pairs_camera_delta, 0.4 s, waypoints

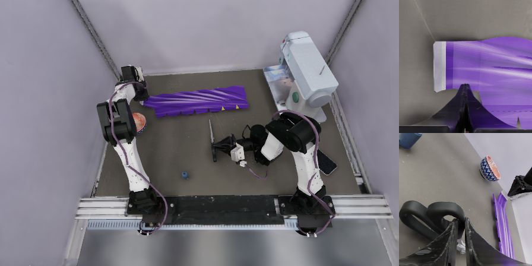R 69 60 944, -98 19 4, -19 -92 -34, 10. L -279 -184 1132, 6 -14 99, 98 -17 -9, 0. Camera 932, -10 -49 -87

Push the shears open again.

R: position x=+43 y=-4 z=-40 rotation rx=-13.8 ry=+1.2 rz=-4.7 grip=-10 | L: position x=+121 y=-6 z=-116 rotation rx=+10.9 ry=+23.4 rz=-19.9
